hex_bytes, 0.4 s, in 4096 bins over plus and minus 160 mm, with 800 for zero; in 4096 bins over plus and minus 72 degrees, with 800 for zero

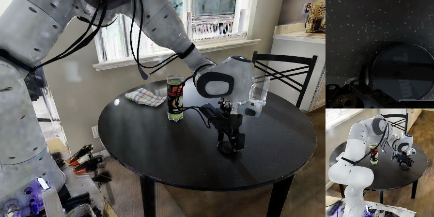R 231 484 590, -1 100 -1, -26 0 96, 88. Camera 490, -2 46 89, 100 4 0

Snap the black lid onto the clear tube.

8067FD7AF7F8801804952
